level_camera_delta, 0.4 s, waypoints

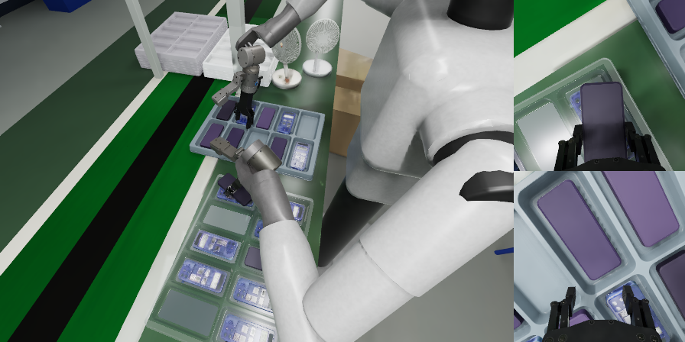R -55 653 711, -16 98 -13, -65 0 76, 59. L -70 651 405, -31 90 30, 68 0 73, 54. Camera 714, 0 81 58, 100 0 0

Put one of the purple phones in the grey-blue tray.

R504499541501474500501 L525499594500554500459
